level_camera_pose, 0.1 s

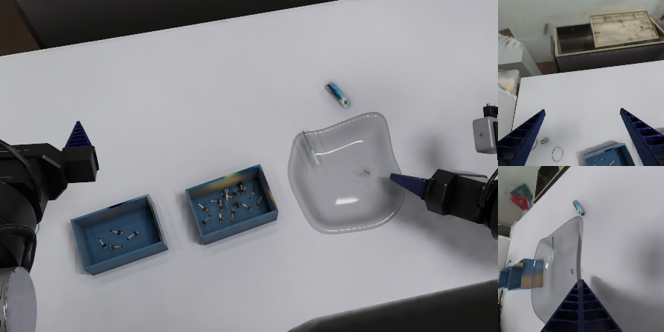R 208 831 252, -66 57 49, 71 68 18, 2. L -245 649 252, -5 59 81, 100 0 6, 103. Camera 872, 0 95 31, 100 0 0
R552708313434557549571568518002 L439662313495559581600500506103

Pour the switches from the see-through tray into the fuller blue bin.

R553709313434557549572568517000
